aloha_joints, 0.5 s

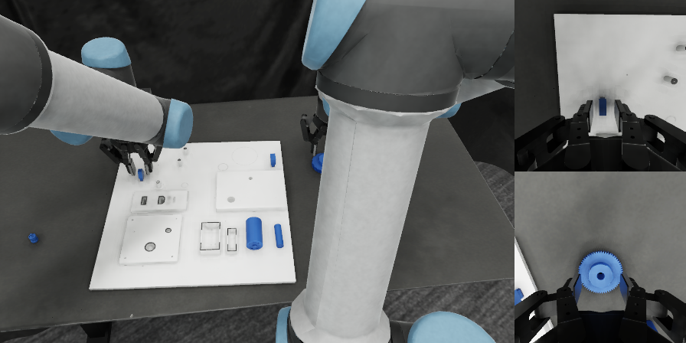R joints -196 -71 117 -136 -90 5, 529 -259 50, 0 0 -100, -36 -93 0, 46. L joints -203 -68 114 -137 -90 -18, 544 165 42, 1 -1 -100, -8 -100 1, 26. Camera -130 2 726, 67 -10 -74, -15 -99 0
[-3.542, -1.179, 1.989, -2.387, -1.576, -0.321, 0.31, -3.414, -1.238, 2.042, -2.377, -1.571, 0.094, 0.54]

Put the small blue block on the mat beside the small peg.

[-3.542, -1.177, 1.994, -2.392, -1.574, -0.319, 0.31, -3.414, -1.238, 2.042, -2.377, -1.571, 0.094, 0.54]
